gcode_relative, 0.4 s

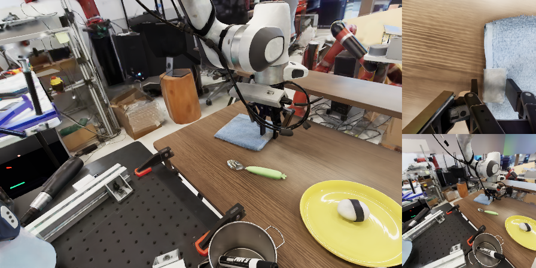R 638 54 21, -1 0 -100, -22 98 0, 38. Camera 185 -333 419, 42 73 -54, 81 -57 -15

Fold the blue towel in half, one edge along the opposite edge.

G91 G1 X-0.3 Y0.0 Z0.4 A0.0 B0.0 C0.0 S33.9
